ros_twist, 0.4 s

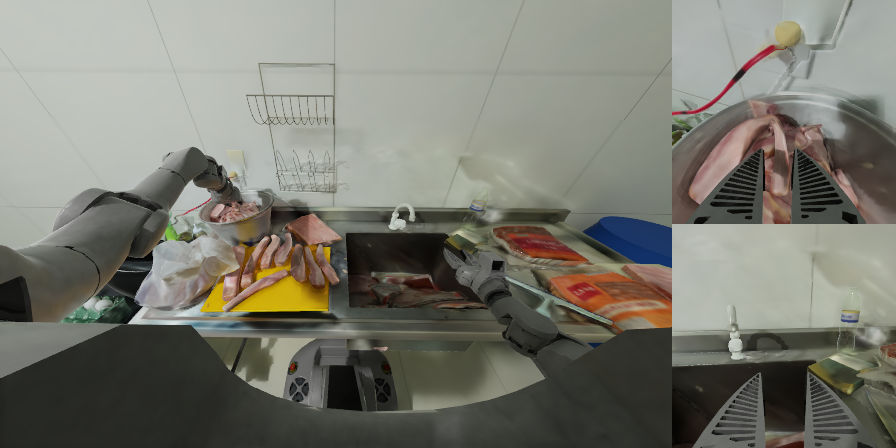R 307 -433 107, 97 -8 -21, -9 -100 0, 54. L 560 502 175, 67 23 -70, 34 -94 1, 36. Base. Camera -227 26 608, 82 0 -57, 0 -100 1

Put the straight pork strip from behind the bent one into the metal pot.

right_twist: {linear: {x: 0.000, y: 0.000, z: 0.000}, angular: {x: 0.00, y: 0.00, z: 0.00}}
right_gripper: {position: 0.055}
left_twist: {linear: {x: -0.083, y: -0.038, z: 0.147}, angular: {x: 0.00, y: -0.05, z: -0.14}}
left_gripper: {position: 0.060}
cmd_vel: {linear: {x: 0.000, y: 0.000}, angular: {z: 0.000}}
